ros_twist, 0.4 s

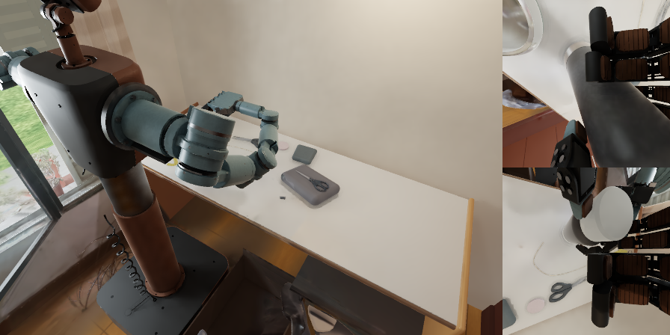R 432 -60 261, 0 -1 -100, -48 -88 1, 61, tips -68 -67 111, -92 -148 119, -63 -148 116, -14 -81 61, 5 -92 52. L 413 -39 157, -27 -74 -62, 96 -18 -21, 90, tips -70 63 113, -97 172 112, -70 178 111, -12 82 62, 8 92 53. Camera -352 -734 928, 63 40 -67, 54 -84 0

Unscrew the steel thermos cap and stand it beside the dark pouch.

right_twist: {linear: {x: 0.000, y: 0.000, z: 0.065}, angular: {x: 0.00, y: 0.01, z: 0.00}}
right_gripper: {position: 0.013}
right_thumb: {thumb_x: 0.000, thumb_y: 0.000, thumb_z: 0.000}
right_index: {index_x: 0.000, index_y: 0.000, index_z: 0.000}
right_middle: {middle_x: 0.000, middle_y: 0.000, middle_z: 0.000}
right_ring: {ring_x: 0.000, ring_y: 0.000, ring_z: 0.000}
right_little: {little_x: 0.000, little_y: 0.000, little_z: 0.000}
left_twist: {linear: {x: 0.000, y: 0.000, z: 0.000}, angular: {x: 0.00, y: 0.00, z: 0.00}}
left_gripper: {position: 0.040}
left_thumb: {thumb_x: 0.000, thumb_y: 0.000, thumb_z: 0.000}
left_index: {index_x: 0.000, index_y: 0.000, index_z: 0.000}
left_middle: {middle_x: 0.000, middle_y: 0.000, middle_z: 0.000}
left_ring: {ring_x: 0.000, ring_y: 0.000, ring_z: 0.000}
left_little: {little_x: 0.000, little_y: 0.000, little_z: 0.000}
